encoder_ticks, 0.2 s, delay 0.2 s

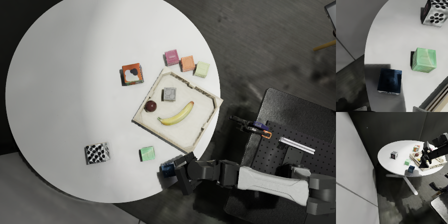R joints 14 105 71 -13 -18 -20, 434 147 113, 55 46 -70, 65 -76 3, 73. Camera 551 -2 1073, 3 -4 -100, -93 -36 -1
2207,3239,2851,1901,1842,1817,73

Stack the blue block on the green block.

2239,3289,2843,1947,1906,1899,74
